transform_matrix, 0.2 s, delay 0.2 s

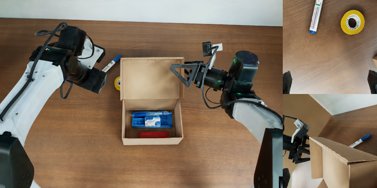R 423 -108 200, 40 90 -14, 56 -36 -74, 98. L 401 165 140, 30 -16 -94, -40 -92 2, 84. Camera 58 6 811, 40 -1 -91, 3 -100 2
right matrix: 0.724 0.561 0.402 0.423 -0.220 -0.364 0.905 -0.108 0.654 -0.743 -0.140 0.200; gripper: 0.098
left matrix: 0.865 -0.402 0.301 0.401 -0.371 -0.915 -0.155 0.165 0.338 0.023 -0.941 0.140; gripper: 0.084

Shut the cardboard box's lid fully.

right matrix: 0.429 0.812 0.396 0.376 -0.056 -0.414 0.909 -0.102 0.901 -0.412 -0.133 0.216
left matrix: 0.879 -0.350 0.325 0.407 -0.327 -0.937 -0.124 0.172 0.347 0.003 -0.938 0.146; gripper: 0.085
